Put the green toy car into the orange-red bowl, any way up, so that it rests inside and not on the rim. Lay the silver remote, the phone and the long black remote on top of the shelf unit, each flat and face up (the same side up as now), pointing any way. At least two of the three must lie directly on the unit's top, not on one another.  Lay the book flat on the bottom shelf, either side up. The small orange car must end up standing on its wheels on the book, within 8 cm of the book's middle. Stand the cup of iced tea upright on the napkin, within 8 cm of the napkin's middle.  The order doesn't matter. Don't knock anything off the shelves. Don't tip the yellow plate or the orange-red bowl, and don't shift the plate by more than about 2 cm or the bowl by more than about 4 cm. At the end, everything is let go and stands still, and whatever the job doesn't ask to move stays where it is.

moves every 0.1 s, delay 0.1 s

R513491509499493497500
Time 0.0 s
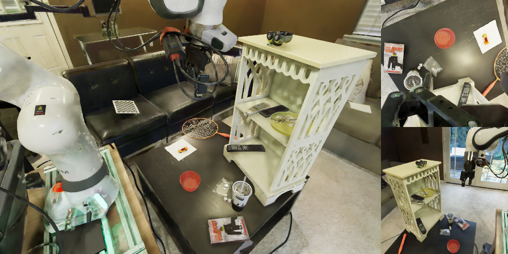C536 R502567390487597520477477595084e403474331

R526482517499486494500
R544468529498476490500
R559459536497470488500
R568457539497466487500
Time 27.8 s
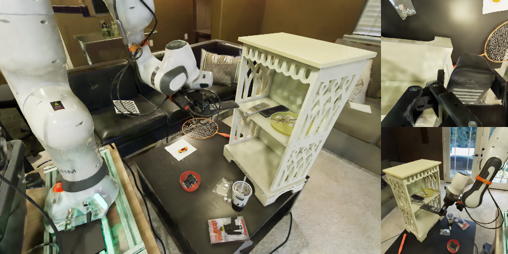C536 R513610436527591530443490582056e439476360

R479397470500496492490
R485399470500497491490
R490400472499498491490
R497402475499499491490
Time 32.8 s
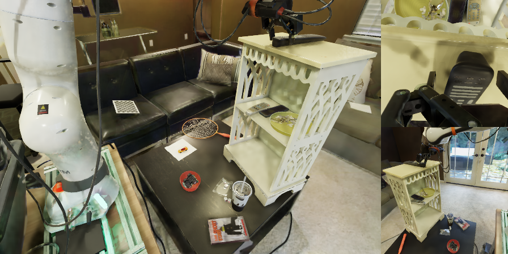C536 R586539436539589523449500586076e455481362

R470463483500498500500
R455463476499497500500
R442482472499495501500
R434502471499494501500
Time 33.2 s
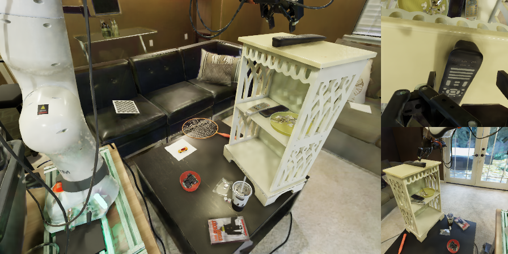C536 R581528434541587525447501585076e449478359

R434531477499494502500
R438551484499495501500
R450573495500495500500
R461587503500496500500
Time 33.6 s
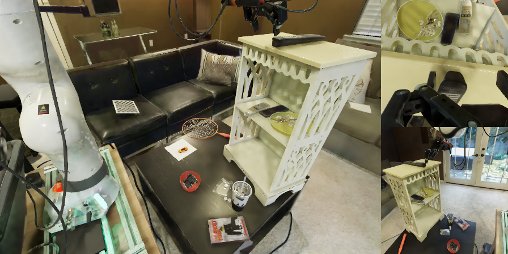C536 R566533428539588527443501582076e437473352

R476594511501497499500
R487595516
R500593522
R510593527501499499500
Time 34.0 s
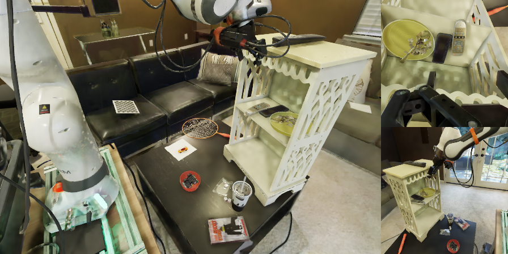C536 R558559431539588528440501580076e437473353

R519592531502500498500
R525592533503501498500
R529590534503502499500
R531588536503502499500
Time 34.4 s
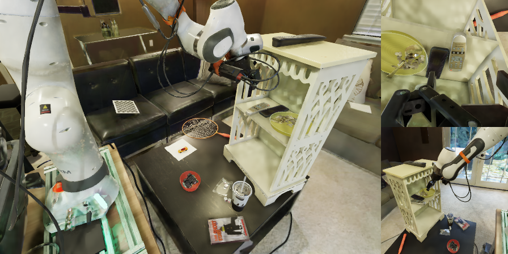C536 R562589437541586530439501579076e452480363

R532577535502502499500
R532569534502502499500
R528554529
R525542524
